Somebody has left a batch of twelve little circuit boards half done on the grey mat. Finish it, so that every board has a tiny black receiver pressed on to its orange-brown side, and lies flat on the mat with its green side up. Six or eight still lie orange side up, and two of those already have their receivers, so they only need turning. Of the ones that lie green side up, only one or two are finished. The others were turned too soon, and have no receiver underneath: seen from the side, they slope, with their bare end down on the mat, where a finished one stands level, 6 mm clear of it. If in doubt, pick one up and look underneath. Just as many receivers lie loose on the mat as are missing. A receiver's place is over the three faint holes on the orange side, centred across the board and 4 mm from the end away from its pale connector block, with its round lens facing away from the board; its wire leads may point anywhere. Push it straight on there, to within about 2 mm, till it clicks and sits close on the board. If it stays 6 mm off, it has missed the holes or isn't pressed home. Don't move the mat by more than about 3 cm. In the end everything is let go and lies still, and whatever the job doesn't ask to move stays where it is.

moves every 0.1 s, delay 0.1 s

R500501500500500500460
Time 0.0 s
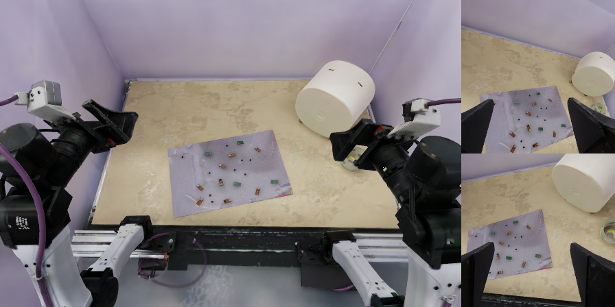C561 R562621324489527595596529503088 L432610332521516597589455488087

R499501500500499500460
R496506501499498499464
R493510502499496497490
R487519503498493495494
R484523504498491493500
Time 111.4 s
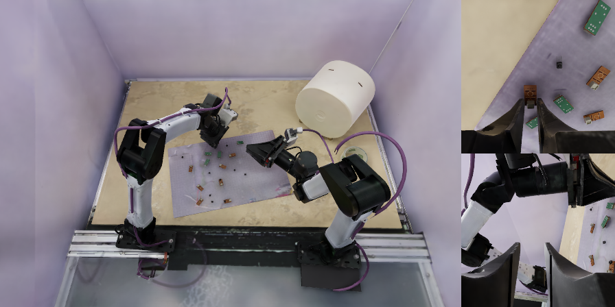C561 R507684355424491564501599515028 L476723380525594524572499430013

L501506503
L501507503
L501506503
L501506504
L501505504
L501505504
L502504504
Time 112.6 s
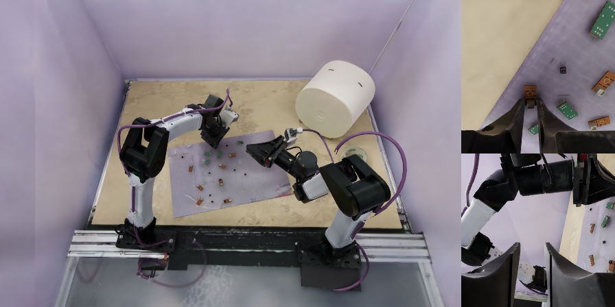C561 R507684355424491564501599515028 L476725382524594524571500429013

hold
L499501498
L499501498
L499501498
L499501498499500500514
L499501498499500500514
L499501498499500500512
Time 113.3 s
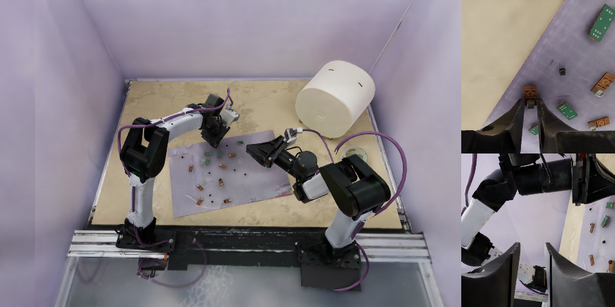C561 R507684355423491564501599514028 L476725382524594524570500429024

L499501498
L499501498
L499501498
hold
L500500499500500500514
L500500499500500500514
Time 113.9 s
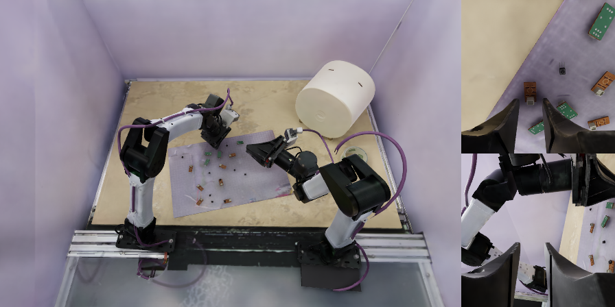C561 R507684355423491564501599514028 L476725381524594524570500429029

L500496499500500500511
L500493499
L502486500
L504479501501501500500
L512472504502504499500
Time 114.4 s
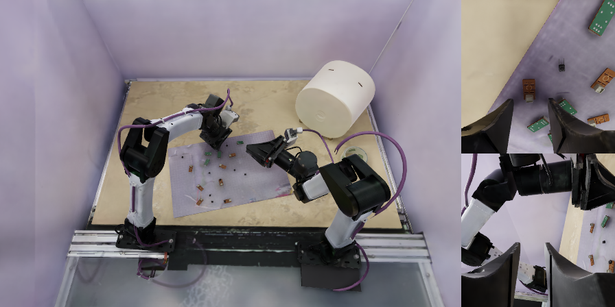C561 R507684355423491564501599514028 L476724380523595522570500429039

L519468505502507499500
L530470506502513499500
L538476505501517499500
L543489503500520500500
L544499499498522501500
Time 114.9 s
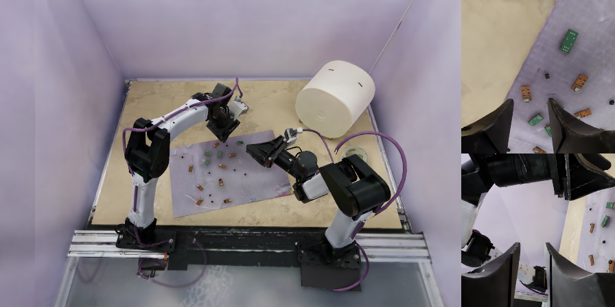C561 R507684355423491564501599514028 L487713385528593524560502420039

L532502497498518501500
L531503498498518500500
L529502499499518500500
L525499501499514499500
L521504500499513499500
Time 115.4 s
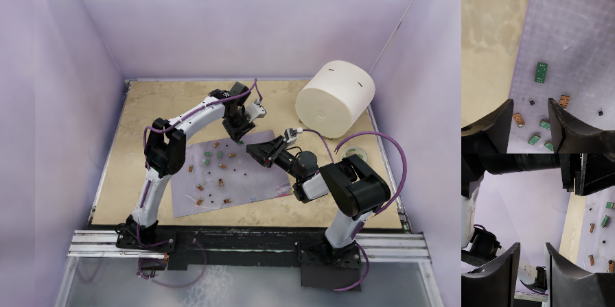C561 R507684355423491564501599514028 L500715386531594517541503409039

L518508496498513499500
L513506497499510499500
L511508498499509499500
L508509497499507499500
L508506498500506498500
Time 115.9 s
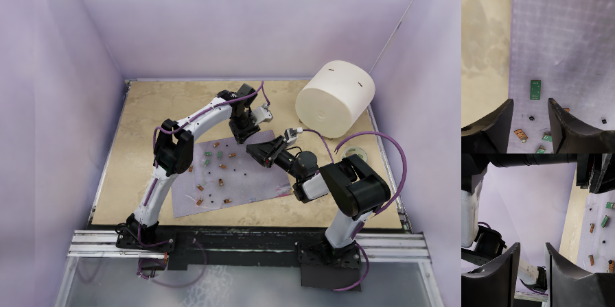C561 R507684355423491564501599514028 L503719385531594512531501405039

L507507499500505498500
L507507499500504498500
L506509499500503498500
L506511498499503498500
L505513497499503499500
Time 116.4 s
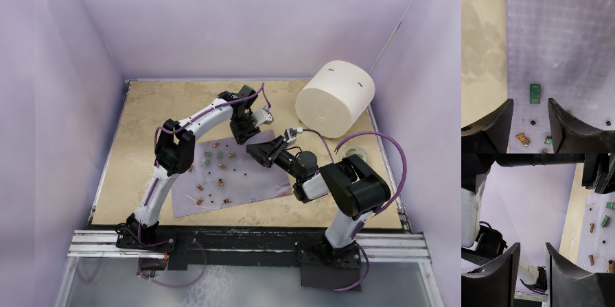C561 R507684355423491564501599514028 L503721385532594511528502404039

L505513497498502499500
L505512497
L505510498
L505507498
L506504499
